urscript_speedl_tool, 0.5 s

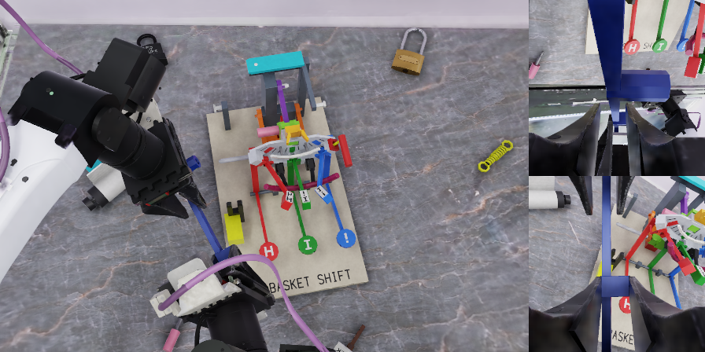R -59 659 192, -31 18 93, 86 -36 35, 24. L -107 641 261, 33 94 10, 87 -34 36, 22. Camera 868, -1 91 42, 100 1 0

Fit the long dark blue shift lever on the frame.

speedl(in_tool([0.000, -0.001, 0.000, 0.00, 0.00, 0.00]), a=5) # right
rq_move(255) # right
speedl(in_tool([-0.001, 0.002, 0.000, 0.00, 0.00, 0.00]), a=5) # left
rq_move(189) # left
